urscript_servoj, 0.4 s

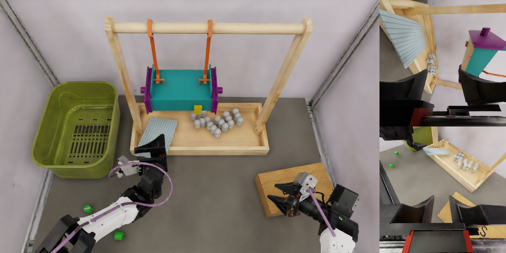R joints -31 62 44 -41 -73 -58, 263 -281 200, 61 75 -26, 77 -63 -1, 42. L joints -37 95 48 28 -43 -101, 429 95 184, 96 12 -25, 25 0 97, 87. Camera 4 -2 1050, 50 0 -86, 1 -100 1
servoj([-0.5361, 1.0793, 0.7749, -0.7215, -1.2741, -1.0198]) # right
rq_move(132) # right
servoj([-0.6500, 1.6568, 0.8380, 0.4943, -0.7524, -1.7668]) # left
rq_move(1) # left

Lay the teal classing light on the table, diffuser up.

rq_move(128) # right
servoj([-0.7556, 1.8340, 1.3007, 0.3440, -1.0270, -1.7077]) # left
rq_move(0) # left
